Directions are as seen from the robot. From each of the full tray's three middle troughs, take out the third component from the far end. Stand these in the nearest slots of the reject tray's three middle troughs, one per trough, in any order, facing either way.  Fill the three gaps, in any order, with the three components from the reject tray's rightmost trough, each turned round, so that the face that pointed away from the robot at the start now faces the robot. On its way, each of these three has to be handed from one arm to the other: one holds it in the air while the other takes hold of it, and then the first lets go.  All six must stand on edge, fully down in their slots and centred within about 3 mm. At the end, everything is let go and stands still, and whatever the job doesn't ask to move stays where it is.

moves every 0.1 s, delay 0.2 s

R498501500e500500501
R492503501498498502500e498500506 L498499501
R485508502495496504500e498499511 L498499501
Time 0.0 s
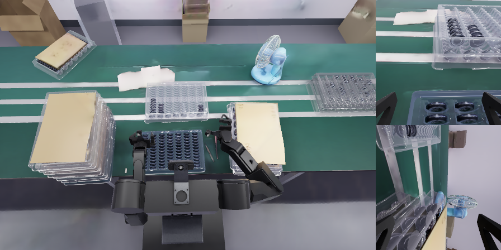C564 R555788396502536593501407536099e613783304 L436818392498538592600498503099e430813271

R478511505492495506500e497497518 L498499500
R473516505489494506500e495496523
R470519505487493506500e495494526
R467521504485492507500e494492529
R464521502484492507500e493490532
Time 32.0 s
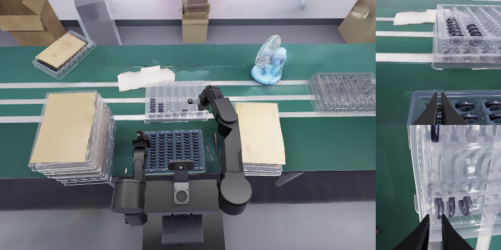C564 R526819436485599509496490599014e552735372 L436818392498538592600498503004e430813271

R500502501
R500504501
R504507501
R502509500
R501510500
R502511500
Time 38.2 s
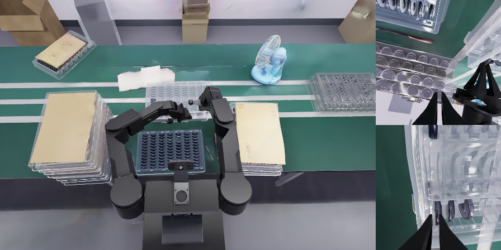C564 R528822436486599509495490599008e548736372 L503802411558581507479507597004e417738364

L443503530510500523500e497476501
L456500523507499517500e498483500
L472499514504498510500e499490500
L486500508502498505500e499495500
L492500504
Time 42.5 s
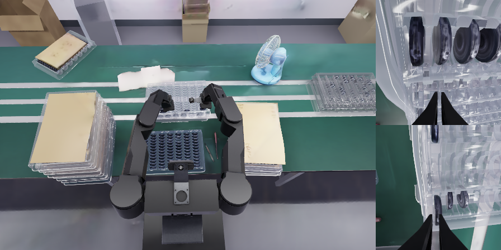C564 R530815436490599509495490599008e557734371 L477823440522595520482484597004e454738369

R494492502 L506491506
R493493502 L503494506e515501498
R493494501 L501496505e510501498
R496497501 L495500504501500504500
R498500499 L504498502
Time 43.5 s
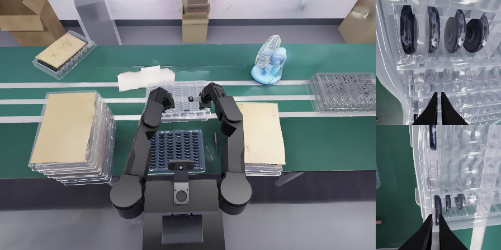C564 R528813436486599509496490599008e557733372 L479820441524595520481484597004e459738368

hold
hold
hold
hold
hold
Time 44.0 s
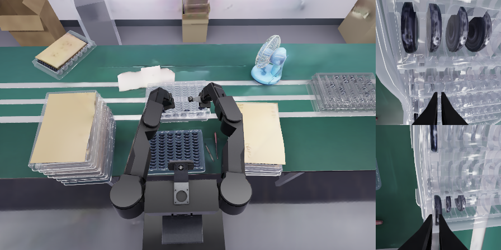C564 R527813436486599509495490599008e559733371 L480820441524595520481484597004e459738368

R499493499506495503500 L499493503
R499486498512491507500 L499486505
R504483491513489509500 L500475497
R506485489513489506500 L502466488
R498493489508491502500 L499470496505496502500e400456511
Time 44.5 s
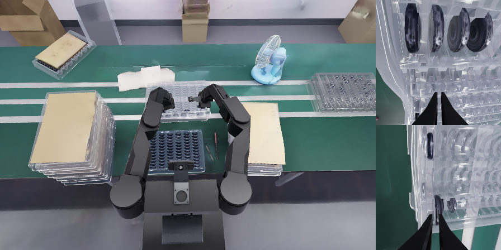C564 R527807437475595521490476597008e570732369 L480818438527595515484489598004e462738368

R500494487509491502500 L497475494500492496500e358453519
R498490487514489505500 L489476484492491493500e331452524
R506487481515488505500 L495468475485490488500e325451523
R515488481514490505500 L513458467481490478500e321453521
R507487478515489505500 L512452483489488480534e325464515
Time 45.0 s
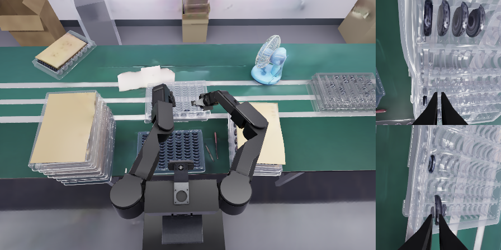C564 R525800431459585534480456587008e589733361 L482812431525597504480501598004e472735365

R502486476515488505500 L512463486492489484534e336484507
R502487474515488505500 L518472480491490485521e349500501
R506487476516489505500 L520475478490489486505e359509497
R505487475515489505500 L520471480491487486500e369512493
R505488474515490505500 L517466478490487487500e376511491
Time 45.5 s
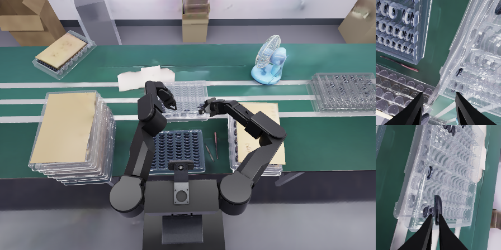C564 R527791421440566544475432568008e607734349 L487797423549586482473534590038e455725370

R504488475515489505500 L522463478492485483500e384511488
R506490474515489505500 L519467474490485487500e392511487
R506489477515490505500 L522468475493482485500e399507486
R506490477515491505500 L518472471491482490500e403504485
R505490479516491505500 L517471469491481490500e404500484
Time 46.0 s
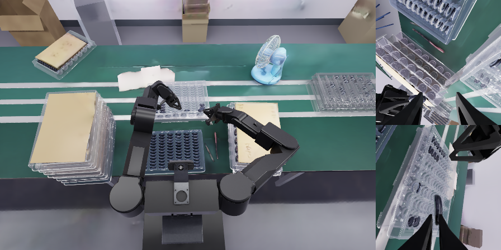C564 R527783409423544546477413544008e618736338 L495787418565567464477563574038e444731370

R505492479515490505500 L510476463488482493500e403499483
R505493482515490505500 L507475458485483494500e401499483
R506494485515491504500 L504472454483484495500e399496482
R506496488514491504500 L501469451482484495500e397494482
R506496491515491504500 L499468447480485495500e395494482
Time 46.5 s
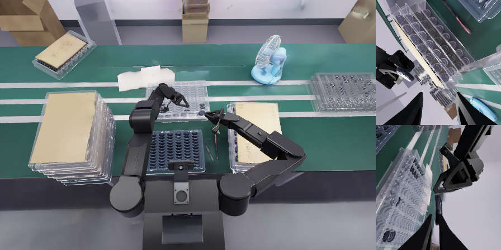C564 R528774399410518539487402516008e623739330 L507782417582543462485580558038e443738369

R508499497515492504500 L497469444478486496500e393494481
R508501501514493504500 L495468442477486497500e392493481
R508507505509497500500 L493467440477487497500e390493481
R503510505503500497500 L491467439477487496500e389493481
R501509502502500496500 L490469438476488496500e388494481
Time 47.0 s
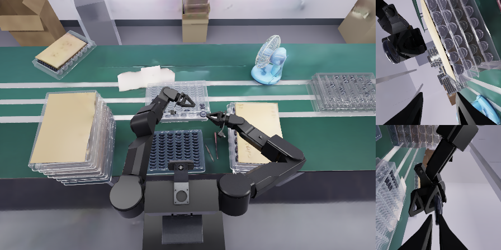C564 R530769396404498528500400494008e623742328 L516779417592516463497594535038e444746367

R501508501502500496500 L484471438482490501500e387486483
R501508501502500496500 L477471440489492506500e385477486
R501508501502500496500 L474470443491492508500e383472488
R501506502 L473470443491492508500e383471488
R501504501 L473471443491492509500e383472488
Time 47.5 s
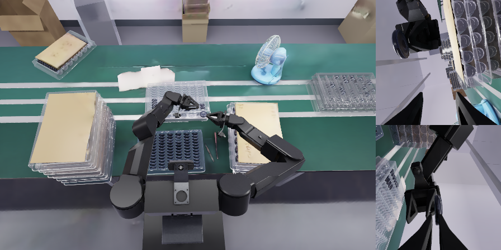C564 R530770396404499527499400493008e623743328 L520779415594501465506597521038e445753366

L472472442491492509500e383472487
L472472443491492509500e382472487
L471472443491492509500e382472487
L471473443491492509500e381472487
L471473443491492509500e381472487
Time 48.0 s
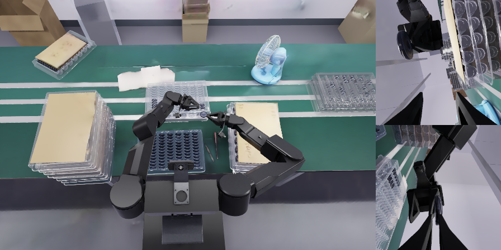C564 R530771396404501527497400492008e623743328 L521778415594501465507597521038e445753366

L471473443491492509500e381472487
L471473443491492509500e381472487
L471473443490492509500e381472487
L500500500500500500500
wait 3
L498501503500499500500e499501500
L491504510499496501500e497502499
L481509521499491503500e494504498
L468512533499486505500e490507498
L458516538499484507500e486511496
L446515544500480506500e482514494
L440511545502479506500e480514494
L440501542503480504500e480514493
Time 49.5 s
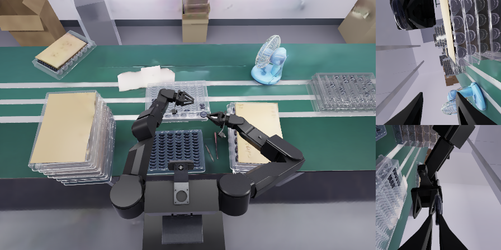C564 R530771396404501527497400492008e623743328 L509781429599507485496598519038e442754365

L444497535506483506500e481514492
L450480532505483498500e482515492
L460479521505488500500e482516490
L475476506504495500500e487527486
L494478493502500499500e497549478
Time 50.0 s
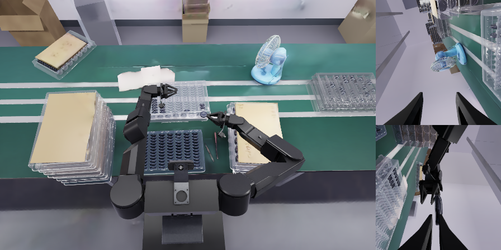C564 R530771396404501527497400492008e623743328 L484777446598512516485596524038e431754363

L510488478498505498500e502574471
L521493468497507498500e503594465
L529496460496507497500e499605459
L541497446494510497500e493609455
L549501432490511497500e486611451
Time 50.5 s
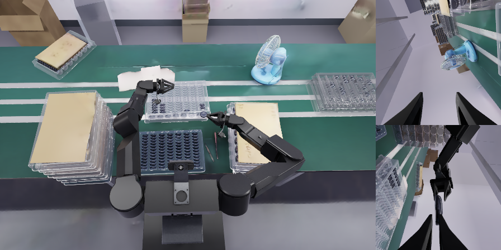C564 R530771396404501527497400492008e623743328 L487767441600508505491595530038e426743366

L551505421487510498500e476612447
L549508410485510500500e466611444
L546509403483508501500e457610441
L536506399482508503500e445606439
L524502400482506504500e434602438
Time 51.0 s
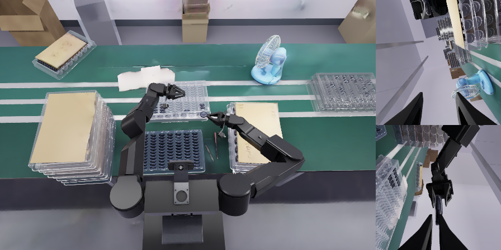C564 R530771396404501527497400492008e623743328 L505770427598501479504597525038e435748366

L501492414484500505500e419594438
L474482432487495507500e402586440
L468479438489493508500e399584441
L475478434489495507500e404584441
L482478431489496507500e408584441
